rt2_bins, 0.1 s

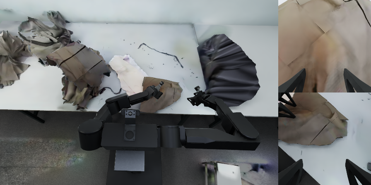R 365 -442 200, 57 43 -70, 61 -79 1, 69. L 459 -200 85, 39 -42 -82, -73 -69 0, 62. Camera -175 -47 1194, 50 1 -87, 2 -100 0

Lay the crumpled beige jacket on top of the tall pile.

0 128 128 128 128 128 128 77 128 127 125 129 129 129 93
